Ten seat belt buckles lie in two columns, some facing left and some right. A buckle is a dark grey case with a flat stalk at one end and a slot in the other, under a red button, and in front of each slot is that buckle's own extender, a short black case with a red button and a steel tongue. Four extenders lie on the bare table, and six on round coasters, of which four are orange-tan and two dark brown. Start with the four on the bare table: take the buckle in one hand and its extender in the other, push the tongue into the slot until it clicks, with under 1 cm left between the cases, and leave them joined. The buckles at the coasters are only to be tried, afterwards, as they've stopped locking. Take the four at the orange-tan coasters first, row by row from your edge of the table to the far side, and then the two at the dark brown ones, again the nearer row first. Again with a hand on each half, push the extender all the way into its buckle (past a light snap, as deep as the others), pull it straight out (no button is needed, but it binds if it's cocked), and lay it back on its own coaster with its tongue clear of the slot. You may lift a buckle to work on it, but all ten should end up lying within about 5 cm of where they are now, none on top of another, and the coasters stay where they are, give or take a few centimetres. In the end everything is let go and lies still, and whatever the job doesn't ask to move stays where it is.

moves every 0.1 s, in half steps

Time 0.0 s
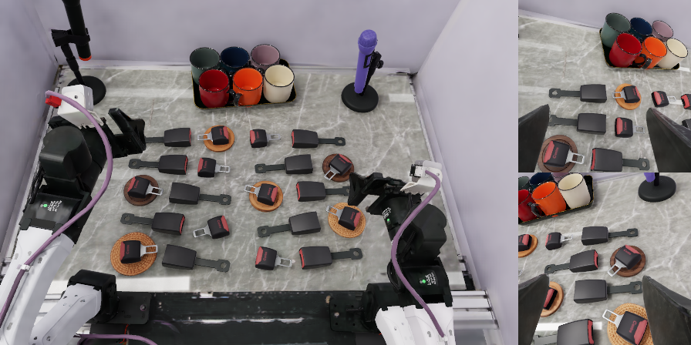C561 R570682351491512599596526505088 L438666370509518598596471497089

R498502507498490497486 L508504504497510502491
R494504512495478496486 L516508508495520504491
R486510531491464492489 L539518521492534509493
R474510545491452489500 L554524531491542512500
R457500556497442487500 L575524538493550513500
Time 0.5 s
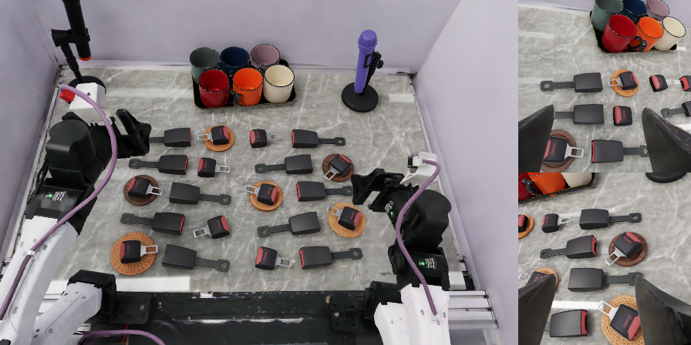C561 R571689355480525595596526513075 L443674373520527594595473488081

R454484561505438486500 L583514542499550511500
R462464549516452488500 L568486533509542508500
R469460552519454488500 L573472535515542506500
R469466554519454485500 L575466538518544507500
R477464548517460487500 L567464537516538505500
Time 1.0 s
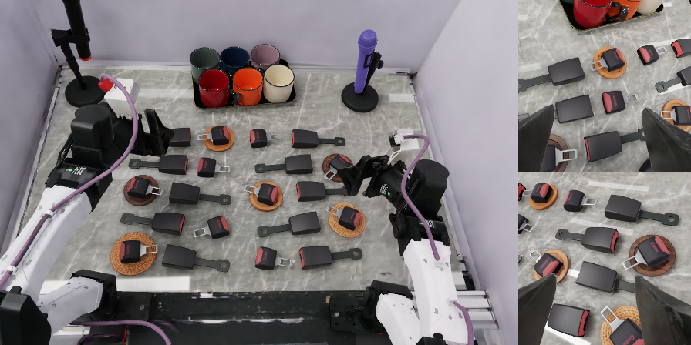C561 R564693364455531584589525538075 L454683379539537584592476468081

R477476556516460485500 L572480538515540506500
R477488556513458485500 L575484538513542507500
R480480549516462488500 L568476536516538505500
R478482553515460486500 L573482539515540506500
R475488552515456486500 L575486541515542506500
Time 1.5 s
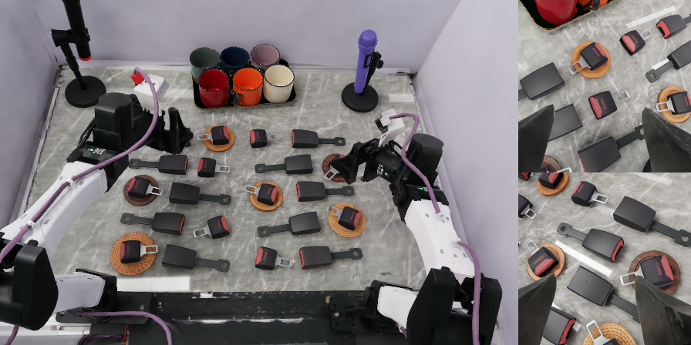C561 R562696374441535572580521555075 L464690384553541574585479451081

R477488546513462487500 L568478539516538505500
R474500545510458487500 L573488539515540506500
R469510542507456487500 L575492538515542506500
R471504538507460489500 L571486536516538505500
R471512540506458488500 L573494539515540506500
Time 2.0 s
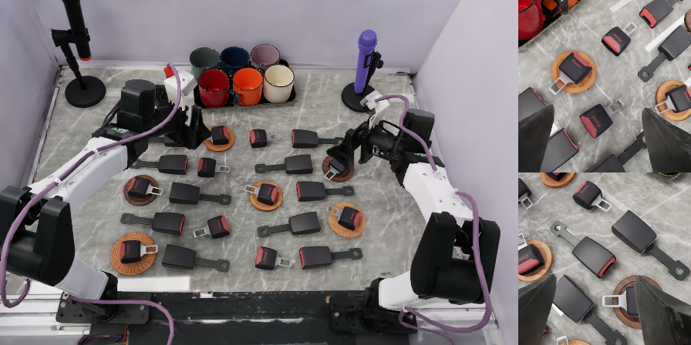C561 R559700385429539559568515572075 L475696391564545562574483435081

R470516536503456488500 L574500537515542506500
R470510533504460489500 L568492536514538505500
R470518533503458490500 L571504533512540506500
R469524529501456489500 L573512529511542507500
R471516528501460492500 L566508527509538505500
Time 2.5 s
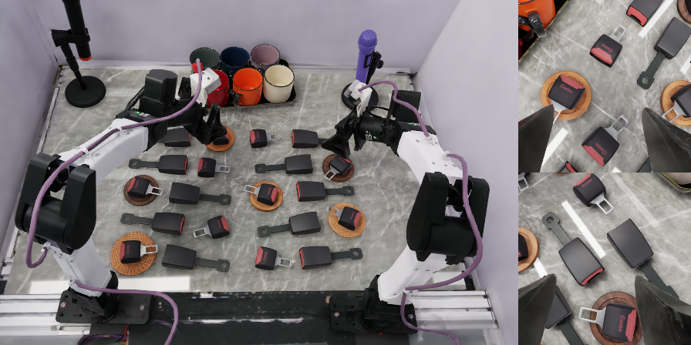C561 R556705395422545544552509585075 L486701398573547549561488421081

R469522529503458490500 L571518526508540507500
R467526523501456492500 L572522525506542508500
R470520520501460494500 L567514524508540507500
R470526523501458494500 L571522523508542507500
R469528519498458494500 L570528519506542508500
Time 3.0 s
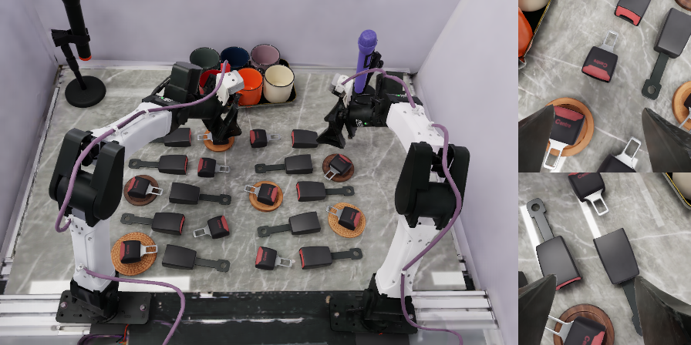C561 R552711404418551527534503594075 L497709405578552535545493411081

R471520518499462496500 L565522518508538507500
R470526510499462496500 L561528514505538506500
R473530498496464495500 L552532505505536506500
R477526500498468497500 L547526509505534504500
R480524497496472495500 L541524504504530502500
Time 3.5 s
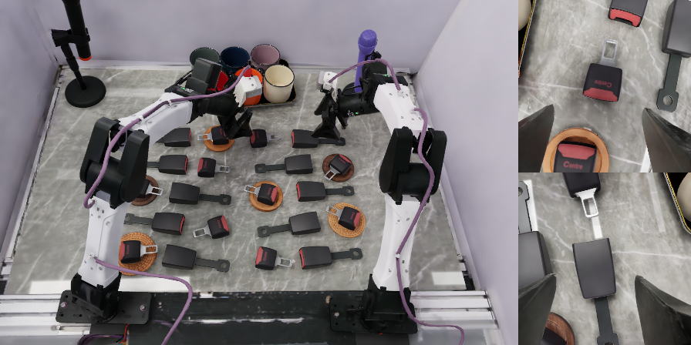C561 R549718412417554513515499599075 L505718410580556523530498405081

R485516487493480498500 L533512497503524500500
R488512484495482496500 L528506494503522500500
R489510483496484498500 L525500493503522498500
R492510486496484498500 L525500496503520498500
R490512487496486498500 L524504494502520499500
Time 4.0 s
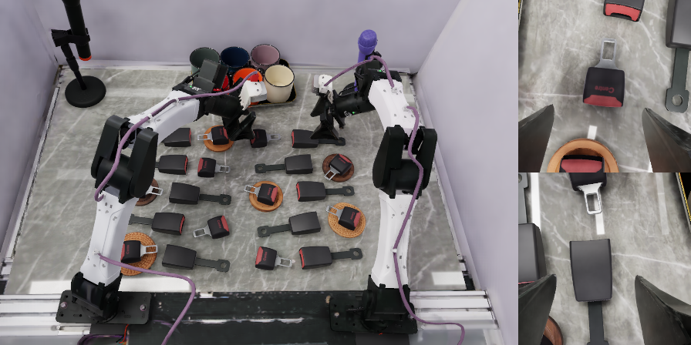C561 R548721413418556506506497600075 L507722411579558518522500402081

R492514486494486499500 L522506493500518497500
R491512485493488498500 L524502492500518497500
R489510486494488499500 L524502492502518496500
R491506485494490499500 L522496493502516496500
R489502483494492499500 L521490491501514494500
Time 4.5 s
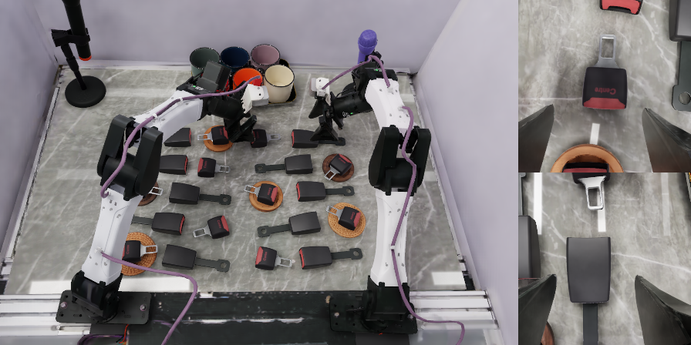C561 R548724413418558502501497600075 L508726411579560514517500401081

R492498483493494501500 L518486491501512494500
R491494485493496501500 L518482491499510493500
R492494486494496502500 L519482493499510493500
R492496486494496502500 L519482493499510493500
R492498486494498502500 L517484492501508494500
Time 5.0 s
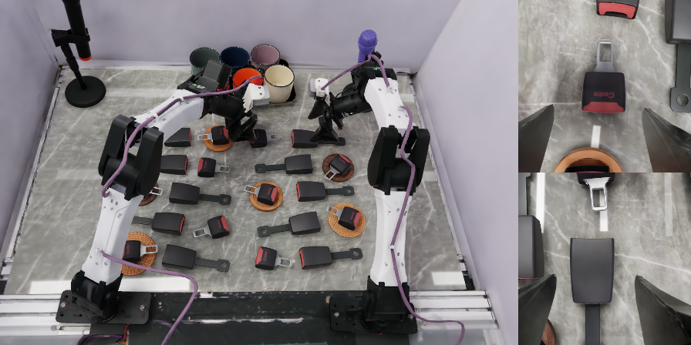C561 R547724412419558500499498600075 L509724411580558512514501401081

R494498489 L511492491499506496500
R495498494 L504500495
R499498496
hold
L497502502
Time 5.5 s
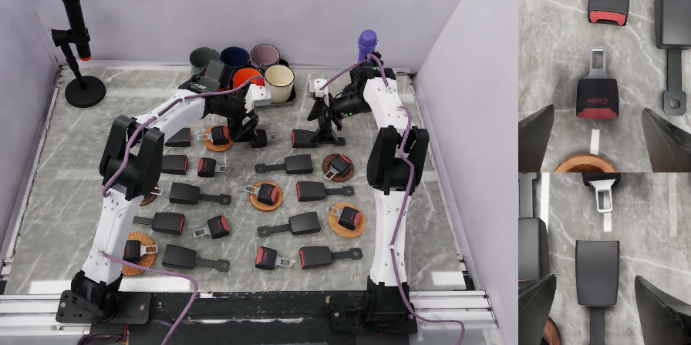C561 R547724411418558499498500600075 L511724410582557509512500401081

L498500504
L498500504
L498500504
L498500504
L498500504
L498500504
L498500504
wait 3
R500512503 L500516503500498503500
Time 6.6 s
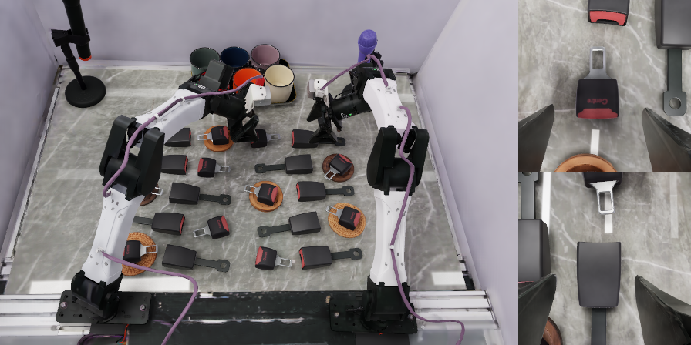C561 R547724411418557498498500600075 L511724410582557509512500401081

R498526504502498499500 L500534503
R498540504 L500548503
R501546507 L497558502
R501556504 L494560499
R501560504 L492564496
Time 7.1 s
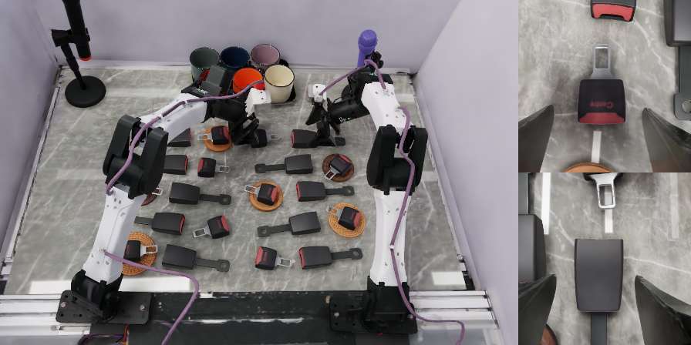C561 R547729411418557498498500600075 L511730411582557510512501401081

R501554507 L492560493
R501548507 L492554493
R501538507 L492542493
R501530504 L492534493
R502524503 L491530492
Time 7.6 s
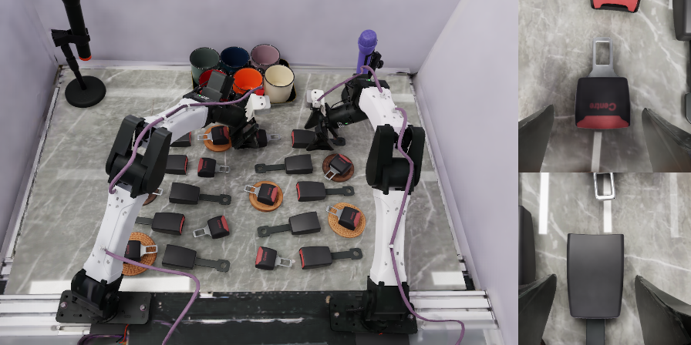C561 R547734411418557499498499600075 L512734412582556510512501401081

R501522502 L490528490495498504500
R500520500 L490528490495498504500
R502520499 L490528487495498504500
R502520499 L490528487495498504500
R502518499 L491524489495498504500
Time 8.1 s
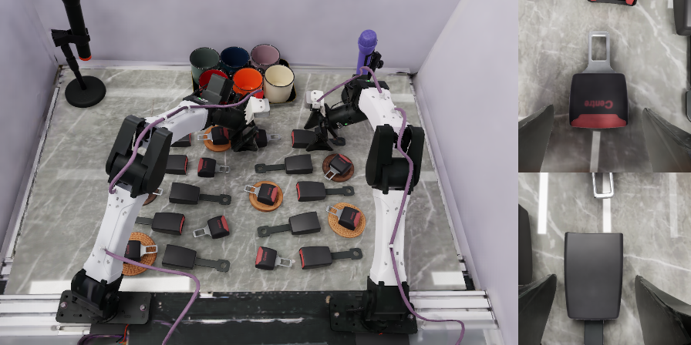C561 R547735412418557499498500600075 L511737410582557510512500401081

R502512499 L495510496
R500506500
R501498502502500499460 L498500501501498502460
R501498502502500499460 L500500500498498501460
R501498502500500497460 L499500498498500501460
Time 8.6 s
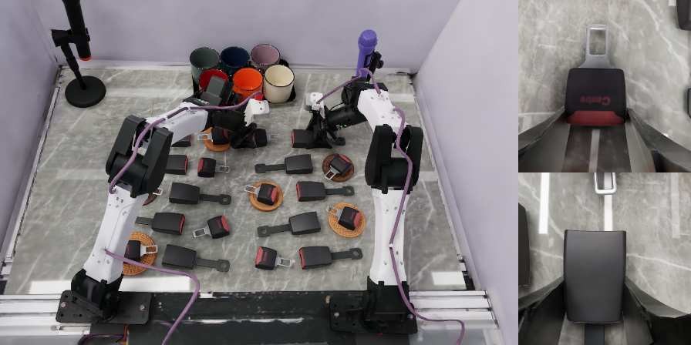C561 R547737411418557498498500600049 L511738410581558510512500401051

R500498500500500497460 L500498500498500501460
R500498500500500497460 L500498500498500501460
R500498500499500498460 L500498500498500501460
R501468512507500499490 L505462509505500496490
R502440522516500498490 L510428520512500493490
R500426520514500499490 L509414518512500493490
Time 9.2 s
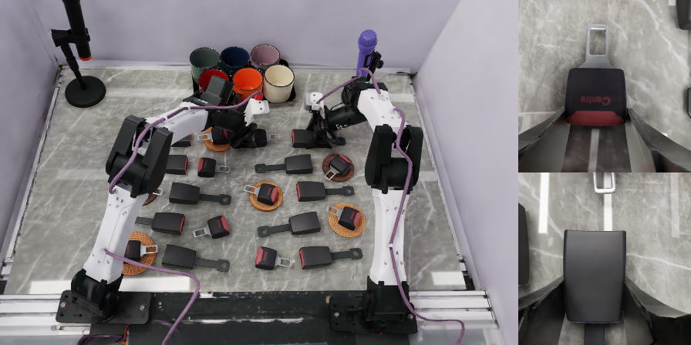C561 R547737412418558498498500600049 L511738410581558510513500401051

R501410517514500499490 L511400517512500493490
R508400514514502502490 L531388514512506493490
R515396509511502501490 L551380511514512492490
R523412507510504503490 L570394509514518492490
R524422512512504503490 L577434498511522494490
